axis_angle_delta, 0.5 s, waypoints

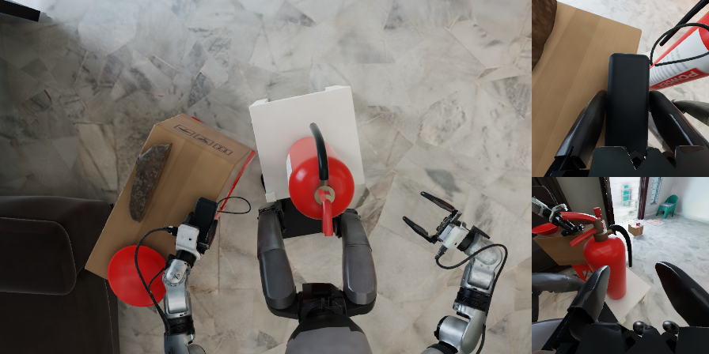R 295 -266 844, 65 69 -31, 74 -68 3, 60. L 324 242 741, 55 -37 -75, -42 -90 13, 53. Camera 625 -11 1757, -21 7 -97, -19 -98 -3

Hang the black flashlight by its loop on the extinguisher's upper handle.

right position: 0.0 0.0 0.0; rotation: 0.82 0.02 0.56 0.1; gripper: 6.0
left position: -4.7 -12.2 2.7; rotation: -0.65 -0.76 -0.01 38.2; gripper: 1.2
